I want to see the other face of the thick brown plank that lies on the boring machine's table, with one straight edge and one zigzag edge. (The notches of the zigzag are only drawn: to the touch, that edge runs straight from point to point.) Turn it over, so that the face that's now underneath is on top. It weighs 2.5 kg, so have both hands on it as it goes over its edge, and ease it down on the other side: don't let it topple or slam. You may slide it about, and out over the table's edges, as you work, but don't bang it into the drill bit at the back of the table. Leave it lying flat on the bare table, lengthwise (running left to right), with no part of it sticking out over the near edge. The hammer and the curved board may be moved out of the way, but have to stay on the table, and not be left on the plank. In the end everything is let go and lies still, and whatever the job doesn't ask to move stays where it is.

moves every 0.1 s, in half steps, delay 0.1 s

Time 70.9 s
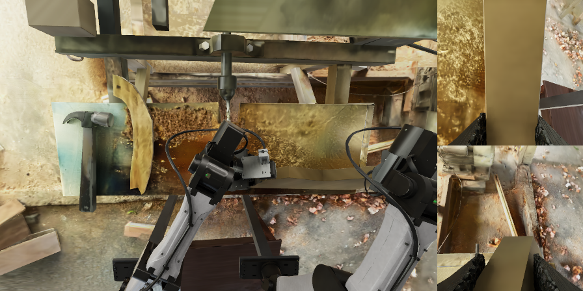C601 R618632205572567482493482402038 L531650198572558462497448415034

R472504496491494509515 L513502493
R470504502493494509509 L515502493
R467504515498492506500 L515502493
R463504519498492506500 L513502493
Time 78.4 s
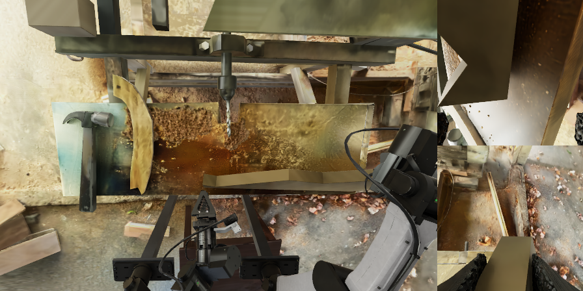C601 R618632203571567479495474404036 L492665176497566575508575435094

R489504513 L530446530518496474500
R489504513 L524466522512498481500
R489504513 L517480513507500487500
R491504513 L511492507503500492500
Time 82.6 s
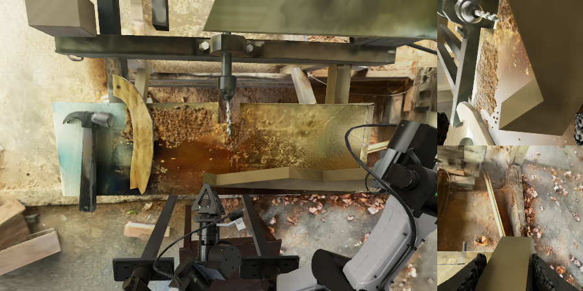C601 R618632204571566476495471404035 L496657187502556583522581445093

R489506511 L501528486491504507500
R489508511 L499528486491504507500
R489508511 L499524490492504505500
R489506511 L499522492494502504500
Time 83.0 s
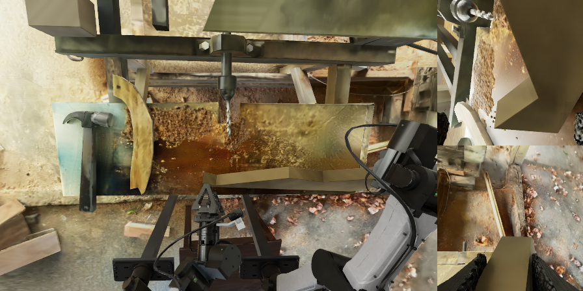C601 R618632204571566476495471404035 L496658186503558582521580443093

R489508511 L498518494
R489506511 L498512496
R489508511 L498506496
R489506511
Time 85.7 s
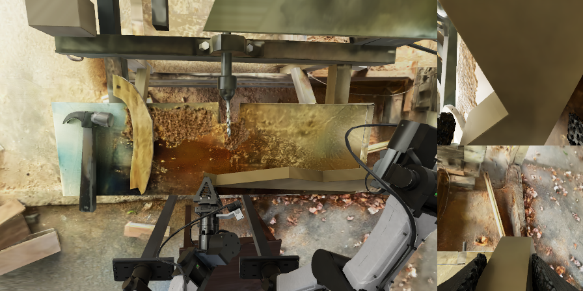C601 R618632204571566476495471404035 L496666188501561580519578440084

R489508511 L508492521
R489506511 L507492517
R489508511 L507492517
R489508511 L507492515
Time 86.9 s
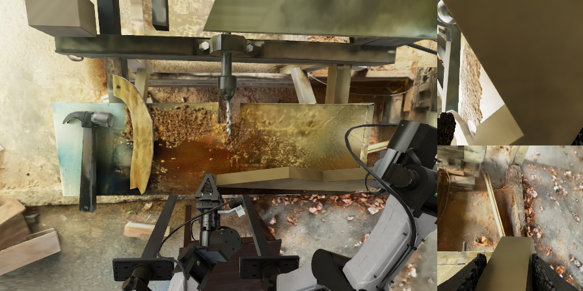C601 R618632204571566476495471404035 L497665191502560580519578440083

R489508511 L500498500500500500460
R489506511 L500500500500500500460
R489508511 L498494504504498500460
R489508511 L498494504502498500460
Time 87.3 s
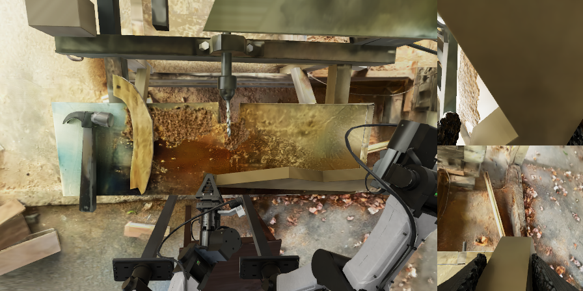C601 R618632204571566476495471404035 L497666190503561579518577439076

R489506511 L498494504502498500460
R489506511 L498494504
R489506511 L498494504
R489506511 L498494504
R489506511 L498494504
R489508511 L498494504
R489506511 L498494504
R489508511 L498494502
R489506511 L498494502
R489506511 L498496502
R489508511 L498496502
R491506509504498504505 L498492504504498500490
R495504506 L500490506506496500490
R495504506508498503526 L501484510508496497490
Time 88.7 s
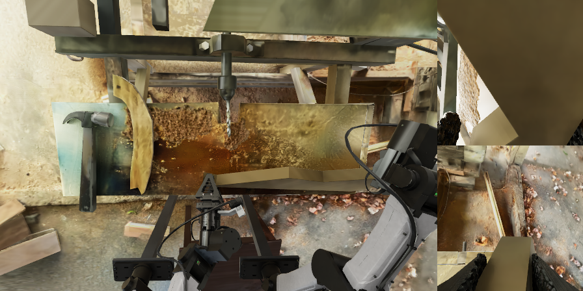C601 R618632204571566476495471404035 L497666190503561579518577439076

R495504506512498501525 L501480512510494497490
R493496509520498500540 L501476514512494495490
R496488506524500500531 L503474516514494495490
R499472510528502498524 L503474516514494495490
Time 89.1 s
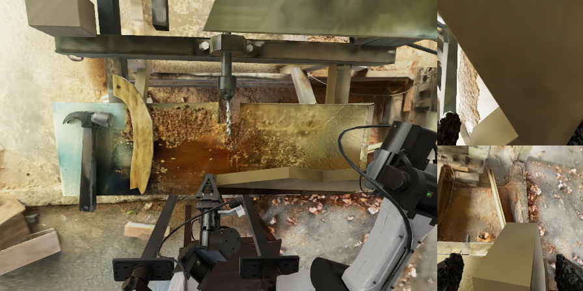C601 R614634205570568479498473404077 L497666190503561579518577439076

R503454512528504496509 L503474516514494495490
R499426510532504493500 L501474516512494495490
R491396507538504493500 L501476516512494495490
R494370496549504488500 L501476516508494495490
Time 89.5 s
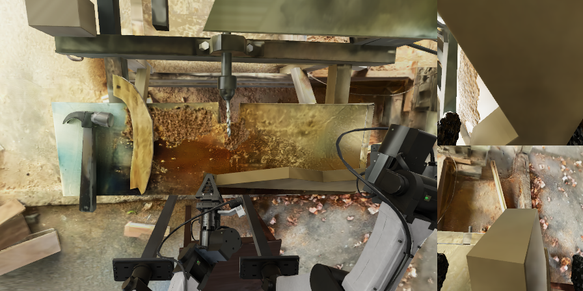C601 R612634204566572480498475403093 L497666190503561579518577439076

R493352489557502485500 L501478516506494496490
R495350466559502483500 L501480518498494496490
R503356462565502481500 L502482520490494497490
R512376451561504481500 L504484522480496498490
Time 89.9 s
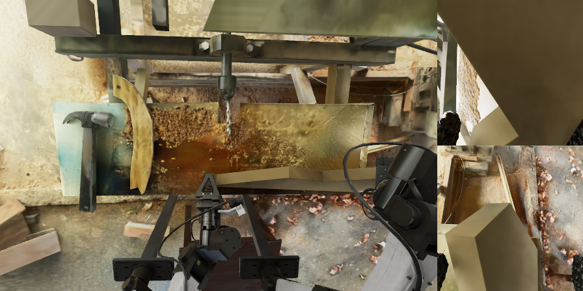C601 R607625198564576487498485401094 L497666191502563578518576438076

R517384440559504479500 L506488520472498496490
R527404462553504480500 L506492520468498497490
R533420485548504478500 L505494518466496497490
R533430515542502479500 L505494518466496497490
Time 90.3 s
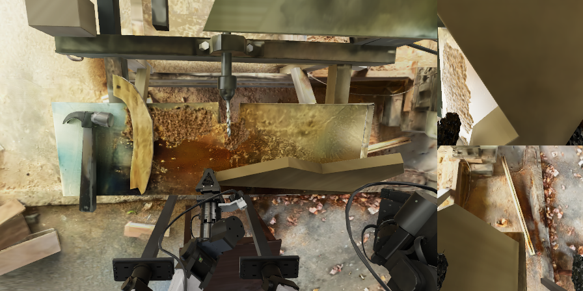C601 R605617184563577495495497400094 L497667193501577564516563424076

R532436523538500479500 L505496518466496497490
R532432525536500479500 L505496516466496497490
R532432521534500479500 L505498516466496497490
R530430520534502477500 L507498515467496495490
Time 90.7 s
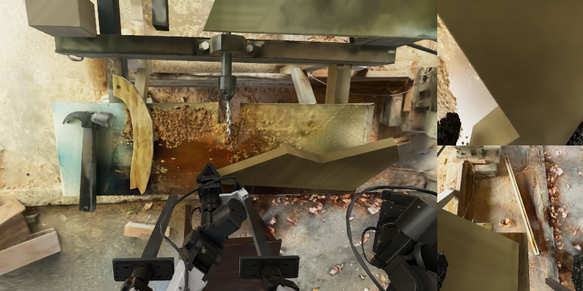C601 R605618185563578496496498400094 L497667195499589546516545412076

R530428520534502477500 L507498515469496494490
R528432520532502479500 L507500515471494494490
R526442520529502482500 L507500515474494496490
R522460520521502484500 L507500515476494496490
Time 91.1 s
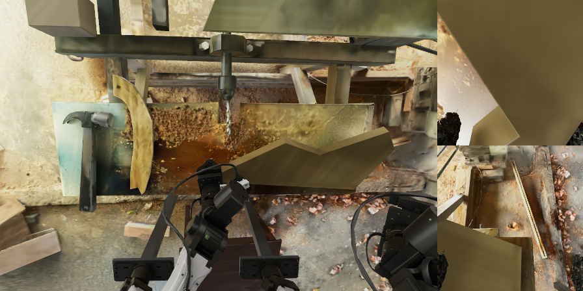C601 R606613185565576502496506400094 L497668197498595530515530406076

R518476523515502487500 L507500515478494496490
R512488521511500491500 L507500515482494495490
R507494515508500495500 L507500513484494495490
R503498510 L507500513486494495490
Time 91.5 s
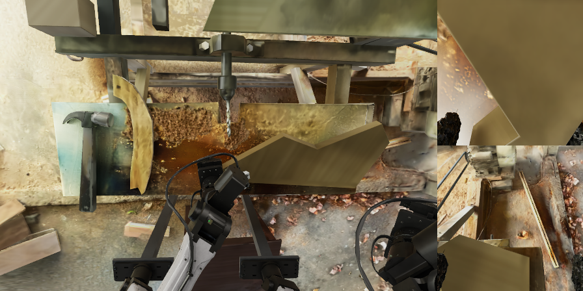C601 R609609187570571507496513401094 L497669198497599515515515402076

L509500513486494495490
L509500513488494495490
L509500513488492495490
L507502511488492495490
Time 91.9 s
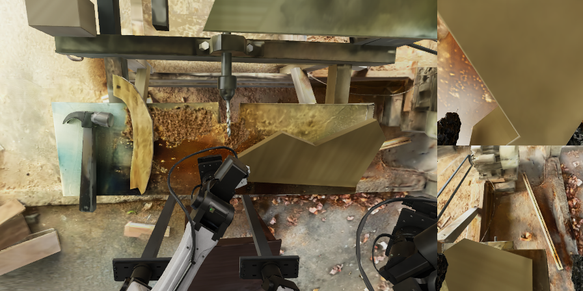C601 R609609187570571507496514401094 L497670198497600506515506401076

R498504500 L507502507486492495490
R498504500 L506504504486492495490
L506506500484492495490
L506506496484492497490
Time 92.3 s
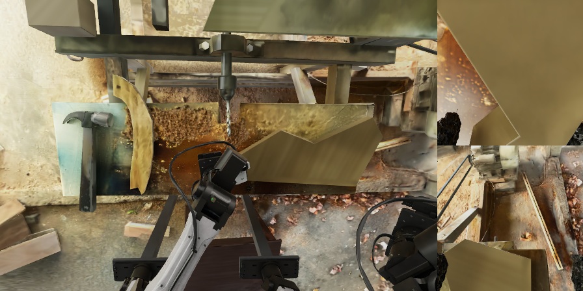C601 R609609187570571507496514401094 L497671199497600498515498401076

L503508492482492497490
L503508490484492497490
L503508486486492497490
L503506486488492499490
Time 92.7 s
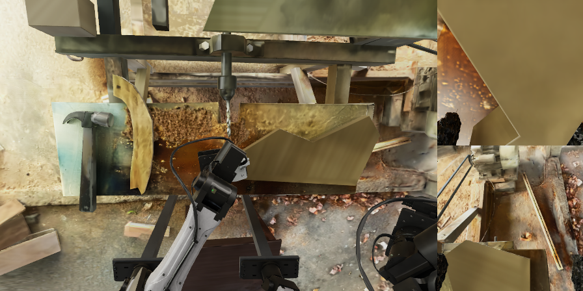C601 R609609187570571507496514401094 L497671199497600491515492402076

L503506486490492499490
L503504486492492499490
L503504486492492499490
L503504486492492499490
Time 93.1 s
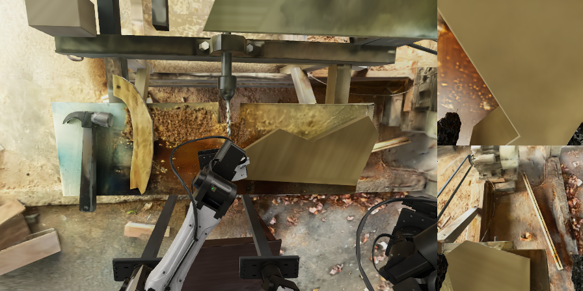C601 R609609187570571507496514401094 L497671199497599490515491402076

L503504486492492499490
L503504486492492499490
L503504486492492499490
L503504486494492498490
L503504488494494500490
L503504492496494500490
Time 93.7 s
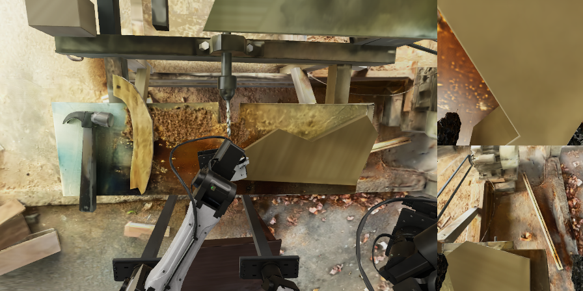C601 R609609187570571507496514401094 L497672198498599487516488402076

L504502496
L504502498
L504502498
hold
L502498500500496500514
L500496502500498500507
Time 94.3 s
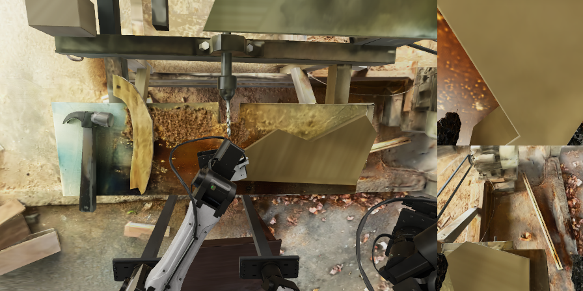C601 R609609187570571507496514401094 L497672198498599487517487402076

L500492504500498500518
L502492494496510498509
L503482492494516496506
L501476484492518497500
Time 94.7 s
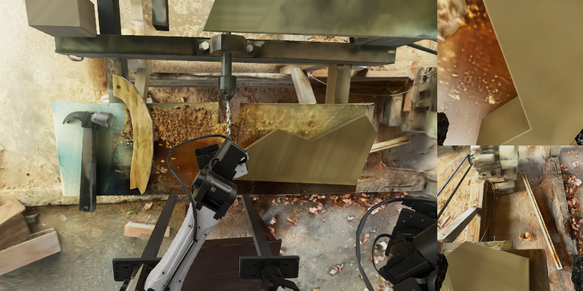C601 R609609187570571507496514401094 L497670200497600491526492404094

L499446482490520497500
L494420476490522497500
L481404463496522500500
L456414427493524509500
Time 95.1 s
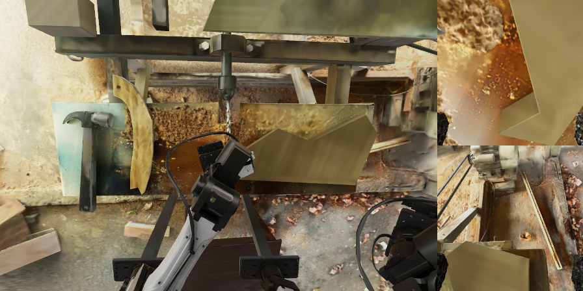C601 R609609187570571507496514401094 L501660206503600501528500404094

L431420395497524514500
L421406388511524513500
L432416403517524507500
L450440426514526505500
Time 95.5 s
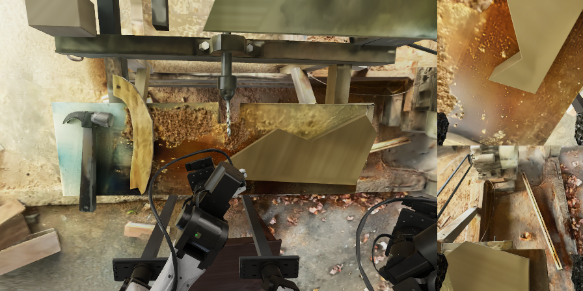C601 R609609187570571507496514401094 L491645195499600510529510405094

L463474443506526505500
L466500447499526510500
L467506444495526510500
L472498446495526508500
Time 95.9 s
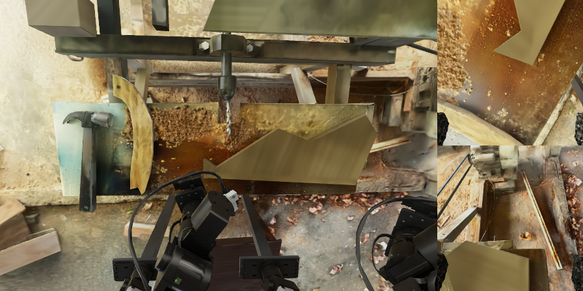C601 R609609187570571507496514401094 L487642192499598519529518406094

L474490446495526508500
L476492446493526509500
L473498444491526509500
L473502442489526509500
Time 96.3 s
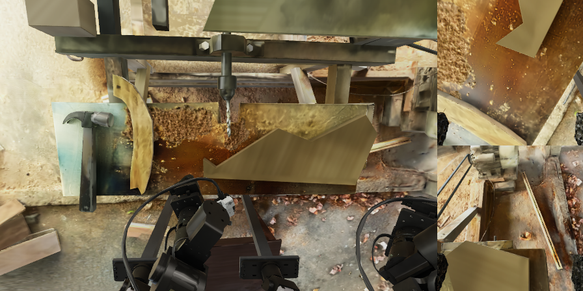C601 R609609187570571507496514401094 L486640191499597523530522407094

L475502444489526509500
L478502450489526509500
L482504453487526509500
L482508453487526511500
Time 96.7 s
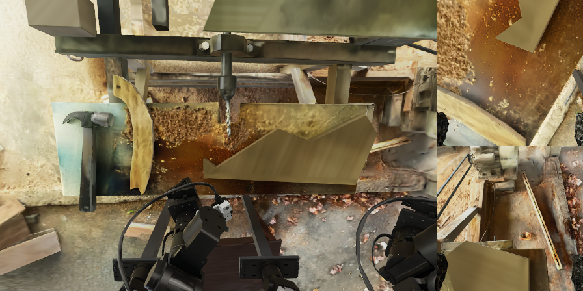C601 R609609187570571507496514401094 L484639190499597524530523408094

L482510453485526511500
L484510453485528511500
L485506459487526509500
L489502467489524507500
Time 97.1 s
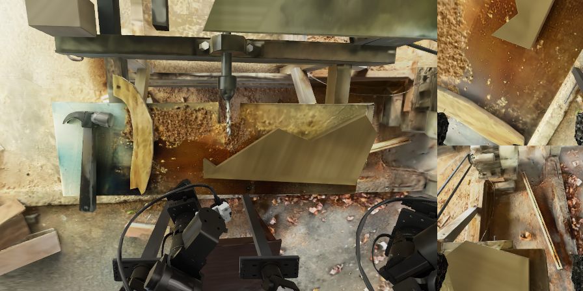C601 R609609187570571507496514401094 L484639188499597524529523407094

L492504473489522507500
L494504480491518507500
L499506488492514505500
L501504492496510500500
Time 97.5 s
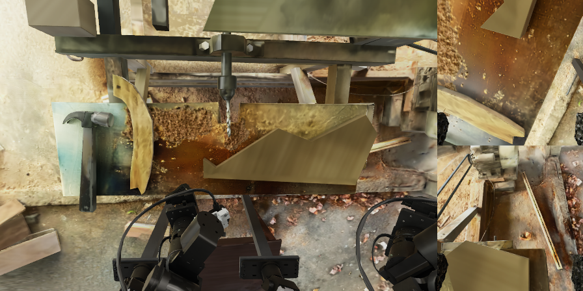C601 R609609187570571507496514401094 L482639185497598521521521405094

L504504498
L504504500
hold
hold
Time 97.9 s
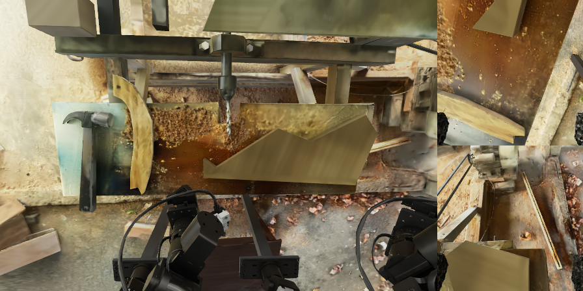C601 R609609187570571507496514401094 L482640184497598519517519403094

L500500504
L500500504
L500498504
L500498506
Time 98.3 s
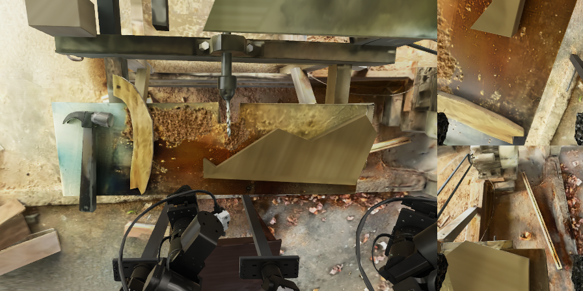C601 R609609187570571507496514401094 L482640184497598518517519403094

L502498506
L500498506
L500498504
hold
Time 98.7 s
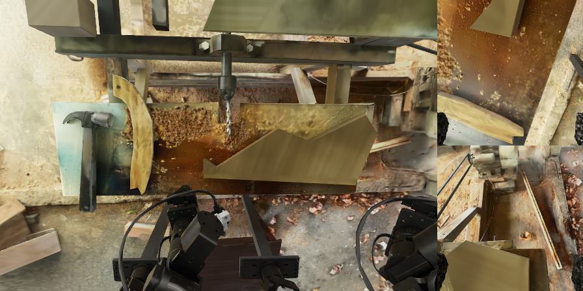C601 R609609187570571507496514401094 L482640184497598518517518403094

hold
hold
hold
hold
